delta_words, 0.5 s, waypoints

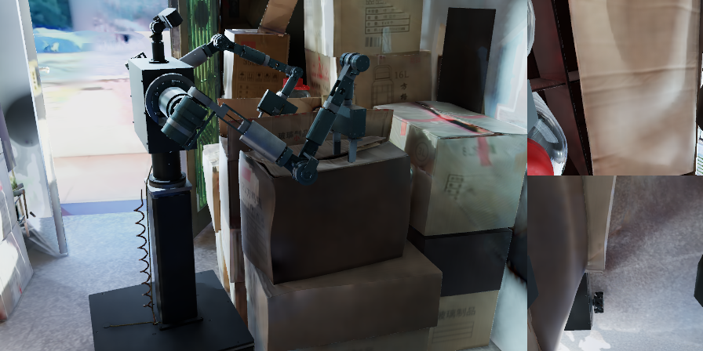R 250 450 1427, 2 100 -2, 38 -2 -93, 80. L 5 529 2020, -50 83 -26, -85 -53 -6, 80. Camera 1468, 0 34 94, 100 0 0

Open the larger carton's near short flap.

R down 1 near 1 tipaway 0 L left 23 down 46 near 12
